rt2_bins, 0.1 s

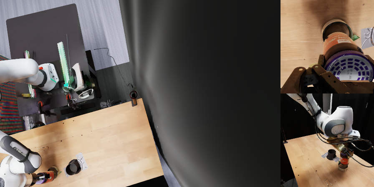R 665 -41 132, 22 0 -98, 0 100 0, 72. Camera 452 654 1256, -18 4 -98, 21 98 0

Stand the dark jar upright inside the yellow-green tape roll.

0 127 128 126 128 128 128 164
